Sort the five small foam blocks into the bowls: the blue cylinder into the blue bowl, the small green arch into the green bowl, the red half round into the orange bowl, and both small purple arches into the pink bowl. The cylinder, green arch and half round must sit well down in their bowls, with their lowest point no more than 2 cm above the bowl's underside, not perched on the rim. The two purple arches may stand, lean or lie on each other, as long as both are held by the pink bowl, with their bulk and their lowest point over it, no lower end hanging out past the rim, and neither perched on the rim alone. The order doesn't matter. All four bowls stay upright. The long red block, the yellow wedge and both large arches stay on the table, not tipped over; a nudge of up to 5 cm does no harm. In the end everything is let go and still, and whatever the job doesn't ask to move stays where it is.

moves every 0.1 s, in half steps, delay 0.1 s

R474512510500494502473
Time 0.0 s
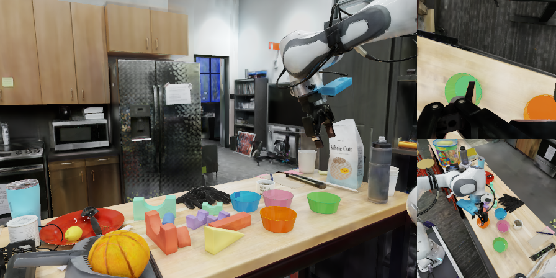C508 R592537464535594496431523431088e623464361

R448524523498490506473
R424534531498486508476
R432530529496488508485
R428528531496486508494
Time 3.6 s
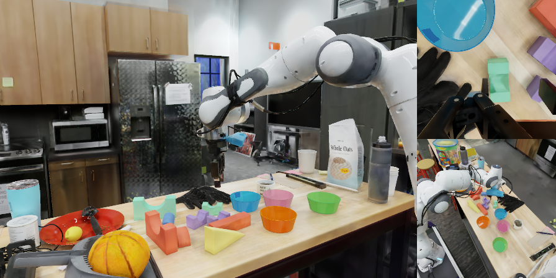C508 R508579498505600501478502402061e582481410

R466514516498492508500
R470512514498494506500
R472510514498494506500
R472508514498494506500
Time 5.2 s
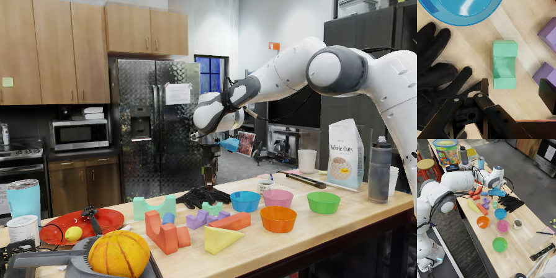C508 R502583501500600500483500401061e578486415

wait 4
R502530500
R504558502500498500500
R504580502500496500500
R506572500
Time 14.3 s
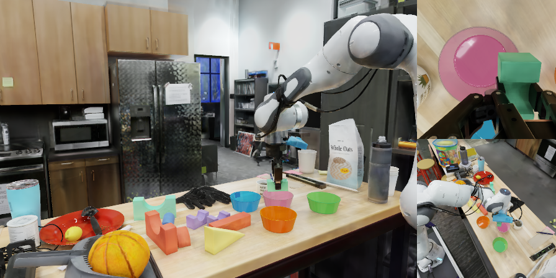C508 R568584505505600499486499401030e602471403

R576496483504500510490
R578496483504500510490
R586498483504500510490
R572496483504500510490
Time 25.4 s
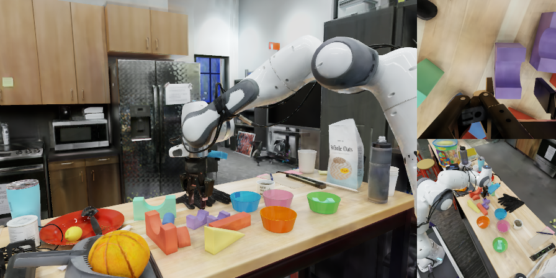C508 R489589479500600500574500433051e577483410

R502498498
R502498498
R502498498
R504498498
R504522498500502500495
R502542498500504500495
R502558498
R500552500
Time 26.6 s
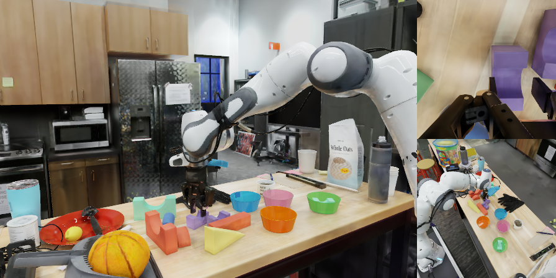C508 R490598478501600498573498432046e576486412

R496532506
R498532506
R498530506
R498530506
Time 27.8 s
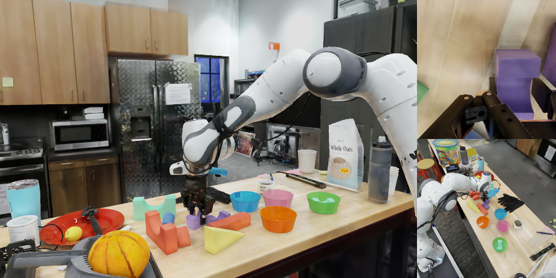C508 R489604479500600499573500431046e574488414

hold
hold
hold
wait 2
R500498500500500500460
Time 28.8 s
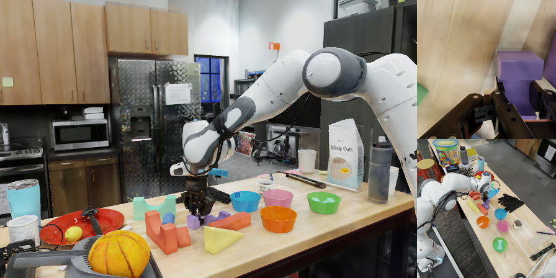C508 R489605479500600500573500432031e574488414

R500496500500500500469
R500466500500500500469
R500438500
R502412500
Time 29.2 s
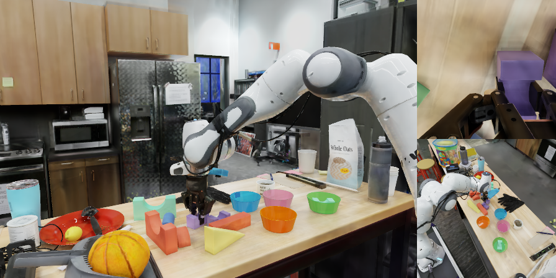C508 R489603479499600501573501432031e575486413

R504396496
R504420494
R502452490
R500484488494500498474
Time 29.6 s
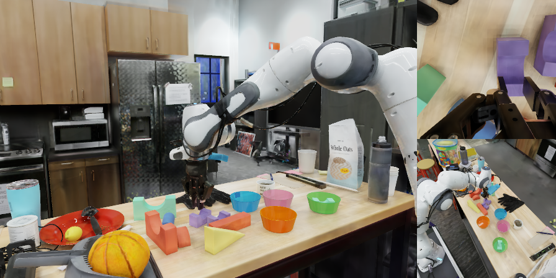C508 R490589481499600503573503431019e577483410

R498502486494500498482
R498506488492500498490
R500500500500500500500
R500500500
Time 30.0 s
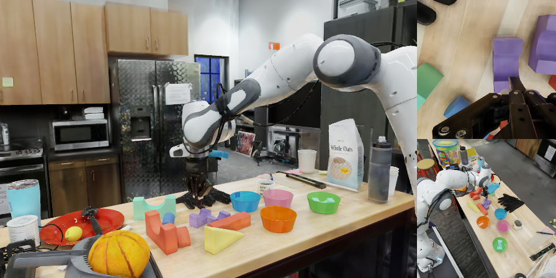C508 R490589479501600502573501432000e578482409

hold
hold
R500498502500500500540
R500498502500500500540
R500498502500500500540
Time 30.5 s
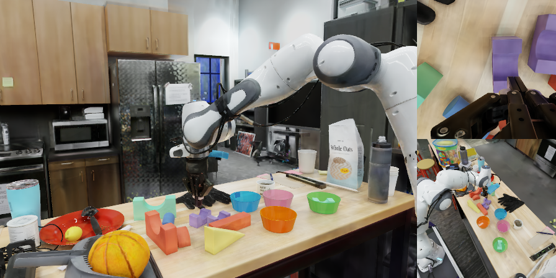C508 R490589479501600502573501432012e578482409

R500498502500500500538
R500498502500500500530
R500498502500500500522
R502522510498498502513
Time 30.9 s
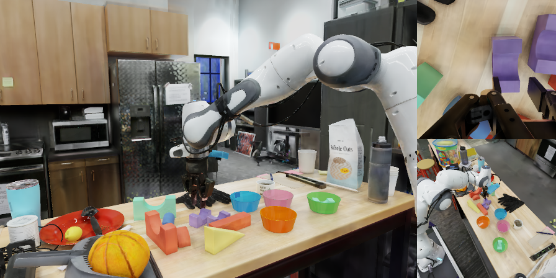C508 R490589479501600502573501432046e578483410

R506540516498496502505
R506554520496494502500
R504550516498494502500
R498548512498494502500
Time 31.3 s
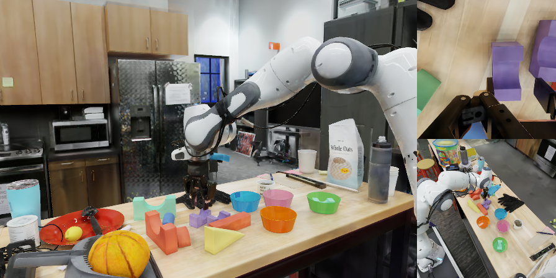C508 R492594481501600500573500431051e577484411

R494540506500494502500
R492536504500494502500
R494532504500494502500
R494530504502494502500
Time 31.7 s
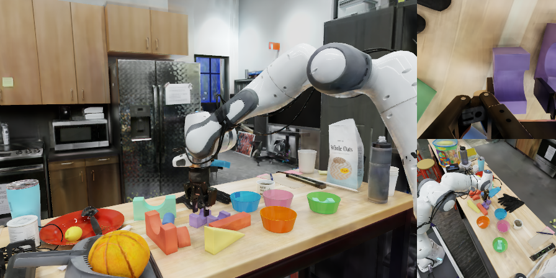C508 R492599481501600499573499431051e576486413

R496528506502494502500
R496528506502494502500
R498528504502494502500
R500524504502494502500
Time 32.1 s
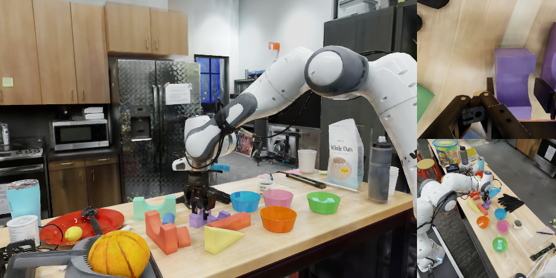C508 R491602482500600499573499431051e576487414

R500518504502494502500
R502512504502494500500
R502510504502494500500
R502508504502494500500
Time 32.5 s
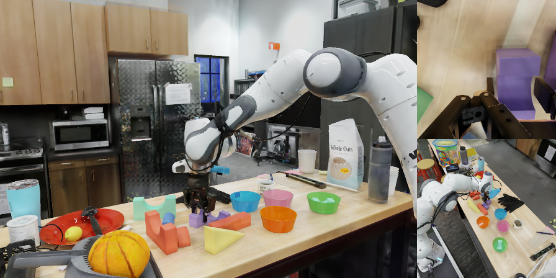C508 R491603482500600499573499431051e575488415

R502508504502494500500
R502508504
R502506504
R504504504
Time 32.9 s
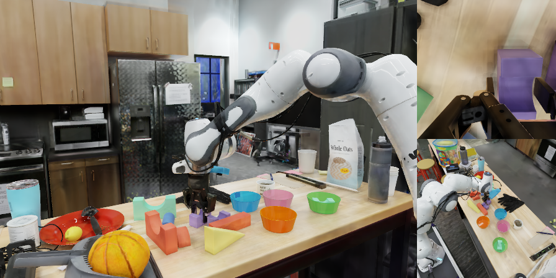C508 R491604482500600500574500433051e575488415

R504502502
hold
hold
hold
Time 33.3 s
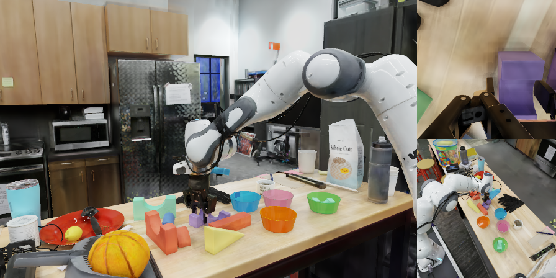C508 R491605482500600500575500433051e575488415

hold
R500498500500500500460
R500496500500500500460
R500496500500500500460
R500496500500500500462
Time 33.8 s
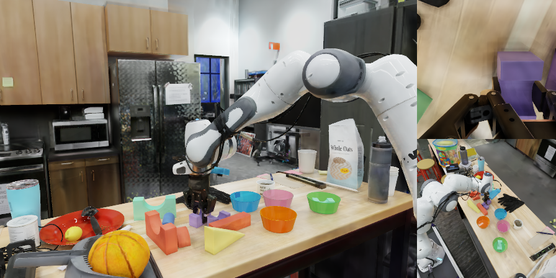C508 R491605482500600500575500433031e575488415

R500496500500500500469
R500496500500500500469
R500466500500500500469
R500438500
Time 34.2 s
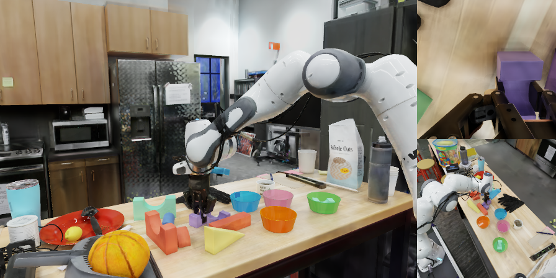C508 R491604482500600500575500433031e576487414

R502410498
R504394494
R502420492
R500452490
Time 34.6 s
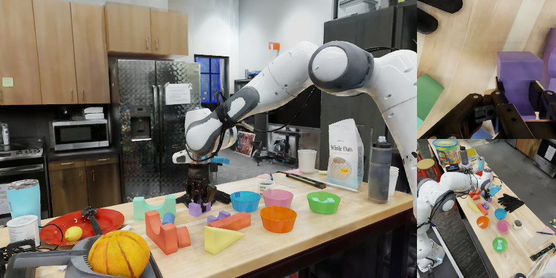C508 R492591484500600503575502434031e578484412

R498484488494502500490
R496500486494502500490
R496504486492502500490
R494504488494502500490
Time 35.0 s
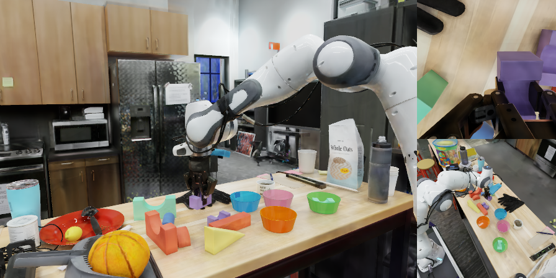C508 R492589483500600503575502434031e579483410

R494502492
R494502498
R494500502
R496500504
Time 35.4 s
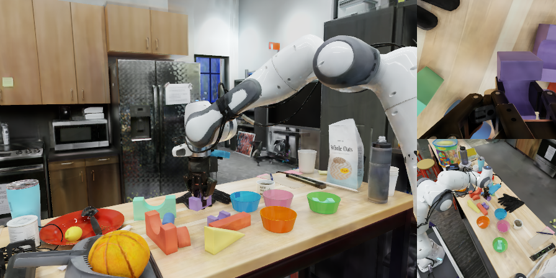C508 R492589482500600501574500433031e579483410

R496500504
hold
hold
hold
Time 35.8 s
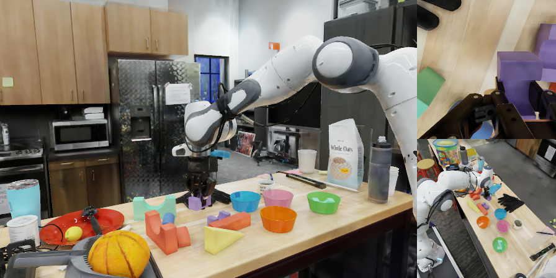C508 R491589482500600500574500433031e578483411

hold
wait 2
R526486510
R552474521
R574462529
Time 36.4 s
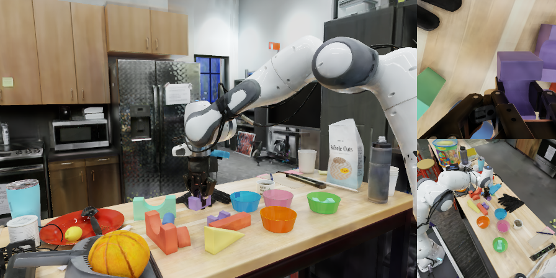C508 R493589483500600500574500433031e579483411

R566464521
R576470517
R584482513
R596488515
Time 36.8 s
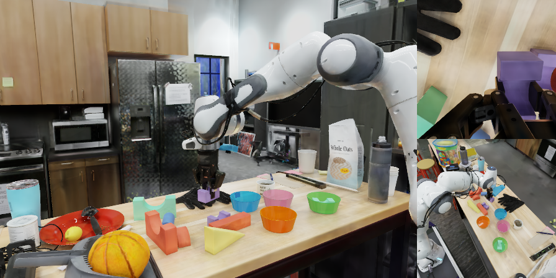C508 R502585490500600500573500432031e583481411

R586492511
R590492515
R592494517
R598494521
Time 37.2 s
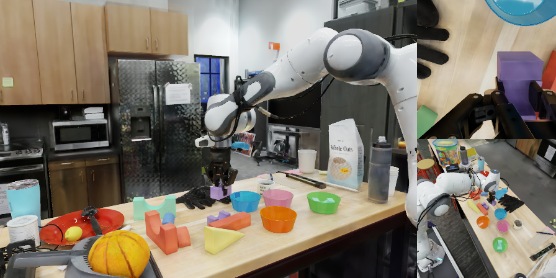C508 R513584494501600499574499432031e588478411

R582494517
R582494519
R584496519504498502490
R592496523504498504490
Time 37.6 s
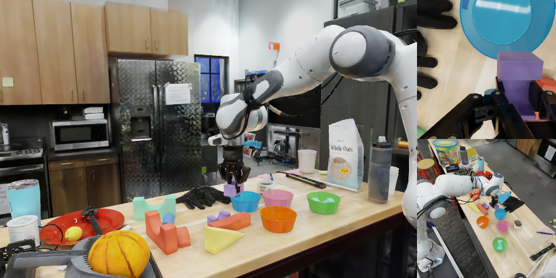C508 R525584498501600498574498432031e591477410

R578496519504498504490
R582496519506498504490
R584496521506498502490
R590496523506496502490
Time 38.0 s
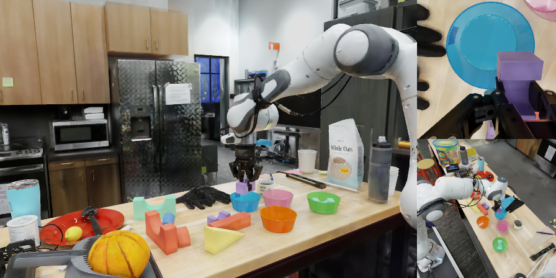C508 R537584503501600498574498432031e595476410

R576496517504498502490
R580498519504498502490
R582500521506498502490
R590504523506498502490
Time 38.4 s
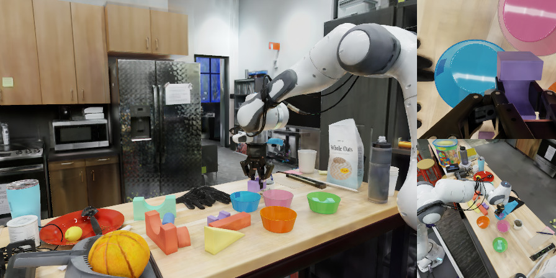C508 R548585508501600498574498432031e598475410

R576502517506498504490
R574514517504498504490
R572526517
R574536519
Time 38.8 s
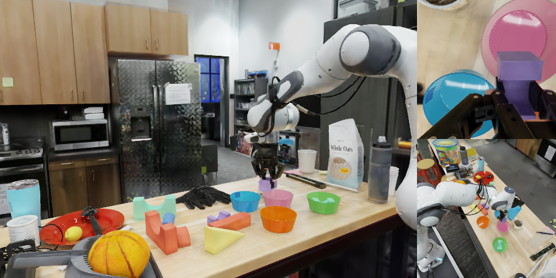C508 R559586512501600498574498432031e600475412

R560534515
R538546510
R518550504
R506552500
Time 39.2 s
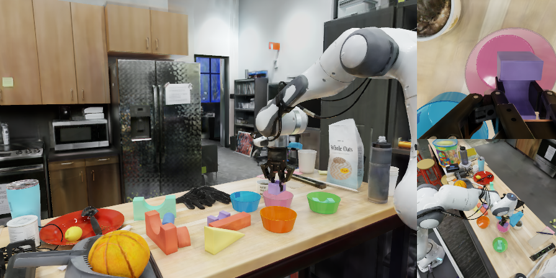C508 R567592515500600498574498432031e601476414

R502548498
R504542500
R504532500506498500490
R504526500506498500490
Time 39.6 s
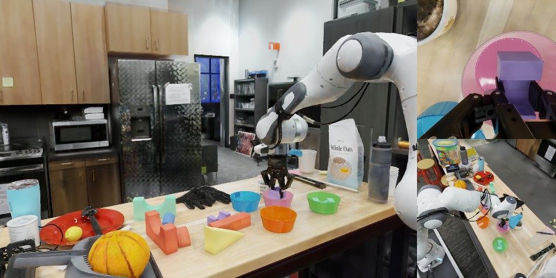C508 R566598515500600498574498432031e601478416

R504524498506498500490
R506522498
R506522498
R506518498
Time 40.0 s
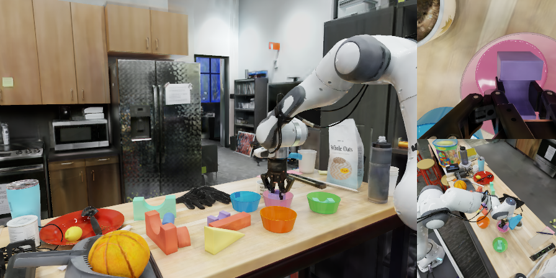C508 R566601515500600498574499432031e600479417

R506514498
R506508498
R506506498
R506504498
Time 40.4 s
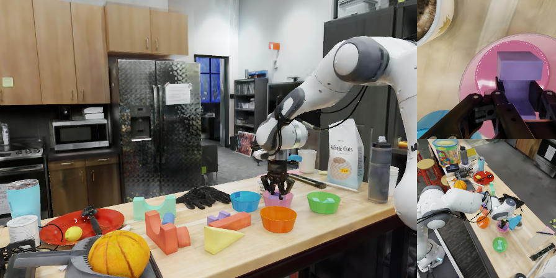C508 R566602515500600498574499432031e600479418

R506504498
R506502496
R506500496
R506496496
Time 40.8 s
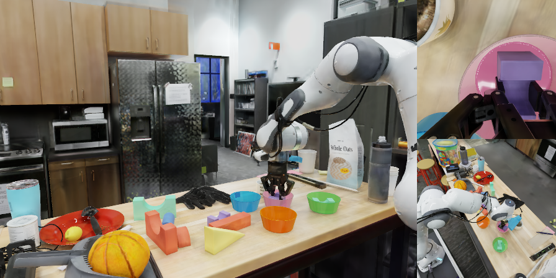C508 R566604515500600500574500433031e600479418

R504492496
R504492498
R502492498
R502496498
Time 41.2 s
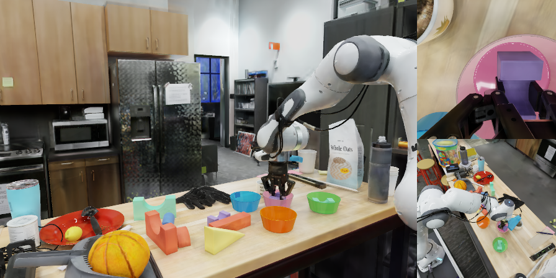C508 R567603515500600501574501433031e600479417

hold
hold
hold
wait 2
R500502502500500500520
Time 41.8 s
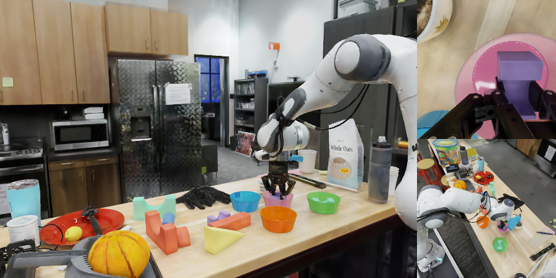C508 R567603514500600501574501433031e600478417

R500502502500500500520
R500500502500500500520
R500500502500500500512
hold
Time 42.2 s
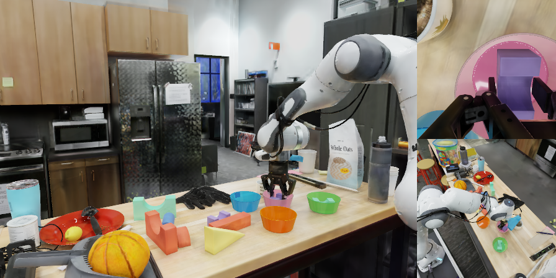C508 R567603514500600501574501433051e600478417

hold
hold
hold
R496474500500516500538
R490448496500532500538
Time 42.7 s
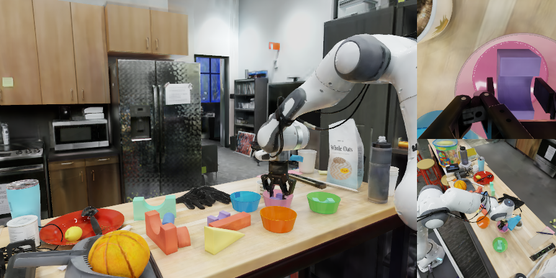C508 R567602514500600501574501432053e600478416

R476430486498546500535
R462420474498554500526
R446428463498558500518
R436440455498560500509
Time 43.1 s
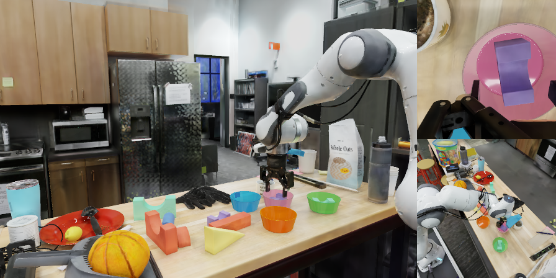C508 R563593513500600502557501418087e600476412

R429460449496560500500
R429474445496560500500
R431484445496560500500
R431490443498560500500
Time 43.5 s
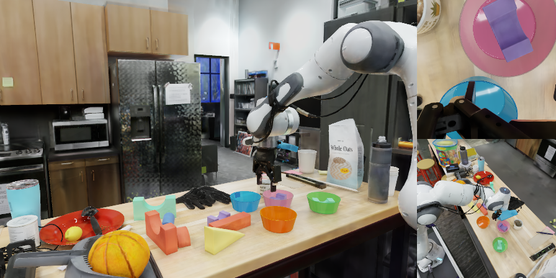C508 R551588506500600501531501405088e598474408

R431494443498560500500
R431494441498560500500
R433496443498560500500
R433496443498560500500
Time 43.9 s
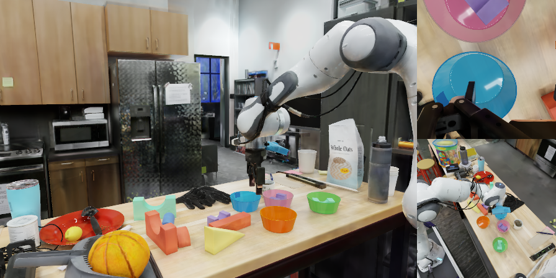C508 R540588499500600501503501400088e595473405

R433496445498560500500
R431496445498560500500
R429496445500560500500
R429496443500560500500
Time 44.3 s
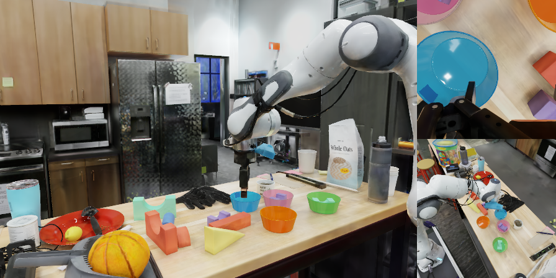C508 R529588492500600500475500403088e592473403

R429498445500560500500
R429500447500558500500
R452500463500542500500
R456502468500538498500
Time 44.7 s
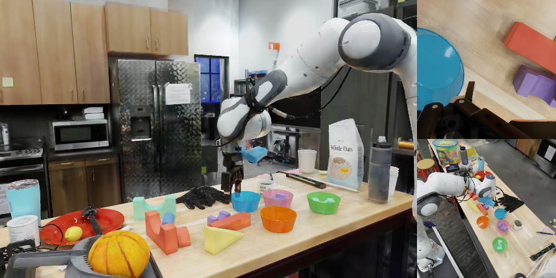C508 R518587484500600500451500413088e590473402

R460506474500538498500
R458508476500538498500
R466508482500528498500
R468514488500524498500
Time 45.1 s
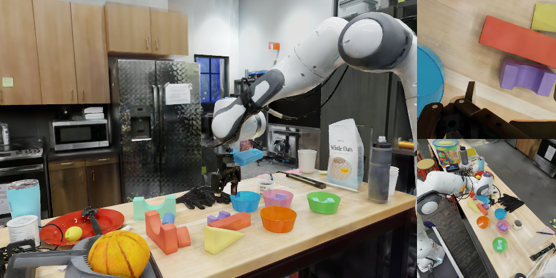C508 R513588480500600500437500422088e589473401

R472518492500522498500
R474520496500522500500
R472518498500520500500
R472518498500520500500
